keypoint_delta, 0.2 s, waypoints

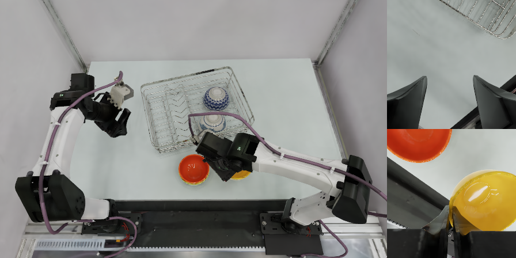R 77 798 312, -15 93 32, 73 -11 67, 5. L -280 748 466, 39 84 38, 71 -1 -70, 65. Camera 945, -3 86 51, 100 3 0

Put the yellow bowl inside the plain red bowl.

R438490490499498503488498500 L502500500500502497494500503
